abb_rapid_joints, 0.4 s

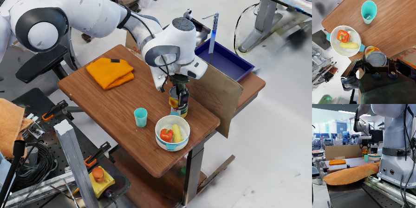R joints 2 43 -18 -94 15 135 6, 664 -161 91, -1 -1 -100, 47 88 -2, 65. Camera 17 -771 1175, 41 46 -78, 75 -66 0
MoveAbsJ [1.8,43.2,-17.6,-94.0,15.0,134.6,5.9], vmax, fine, tool0;
g_MoveTo 65.2;

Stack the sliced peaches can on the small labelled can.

MoveAbsJ [0.8,44.4,-16.8,-92.9,15.9,135.5,4.4], vmax, fine, tool0;
g_MoveTo 65.3;
